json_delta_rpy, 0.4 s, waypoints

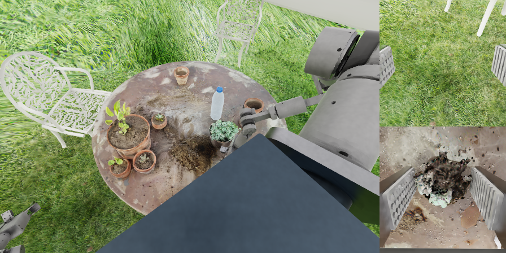R 242 -424 53, 9 5 -99, 50 -87 1, 49. L 601 455 41, 73 2 -68, 2 -100 -1, 81. Base. Head -36 54. Camera 47 -36 921, 45 -35 -82, -59 -81 1

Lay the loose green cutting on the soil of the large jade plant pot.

{"right": {"position": {"x": 0.1, "y": 7.9, "z": 18.6}, "rotation": {"roll": -0.2, "pitch": -0.1, "yaw": -0.2}, "grip": 0.60}, "left": {"position": {"x": 0.1, "y": -0.2, "z": 0.7}, "rotation": {"roll": -0.3, "pitch": 0.0, "yaw": -0.2}}, "base": {"forward": -0.1, "left": 0.0, "turn_left": 0.0}, "head": {"pan": 0.1, "tilt": -0.1}}
